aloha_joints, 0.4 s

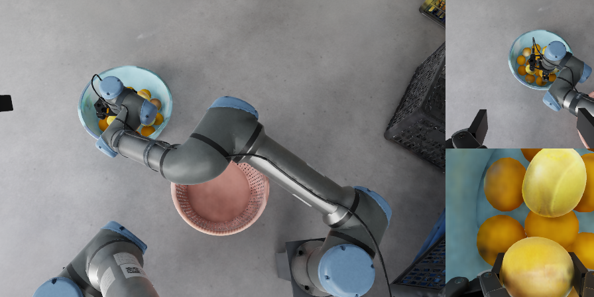R joints -38 -168 -49 -53 90 -31, 613 254 108, 0 0 -100, 99 -12 0, 62. L joints -46 -54 -110 -84 71 40, 377 380 777, 48 0 -88, -1 -100 -1, 88. Camera 71 -5 1323, 31 -8 -95, -11 -99 5
[-0.804, -0.944, -1.915, -1.472, 1.231, 0.703, 1.00, -0.655, -2.935, -0.850, -0.925, 1.575, -0.548, 0.71]

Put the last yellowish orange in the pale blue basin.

[-0.804, -0.944, -1.915, -1.472, 1.231, 0.703, 1.00, -0.657, -2.931, -0.847, -0.937, 1.579, -0.549, 1.00]
